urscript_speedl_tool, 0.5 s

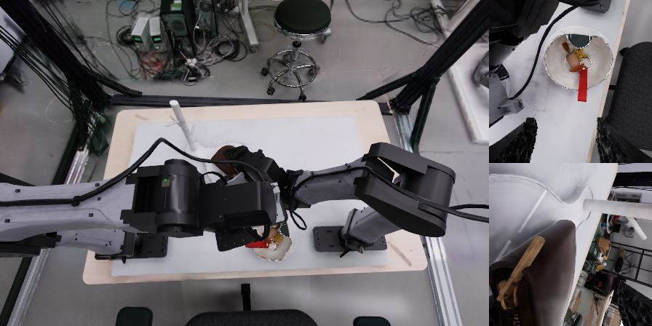R -46 667 300, -62 51 60, -37 -86 35, 77. L -3 506 87, 34 94 7, 23 -2 -97, 50. Camera 737, -1 92 40, 100 1 0

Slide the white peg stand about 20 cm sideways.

speedl(in_tool([0.001, -0.017, -0.044, 0.00, 0.00, 0.00]), a=5) # right
rq_move(44) # right
speedl(in_tool([-0.017, -0.099, -0.065, 0.09, 0.13, -0.27]), a=5) # left
rq_move(105) # left
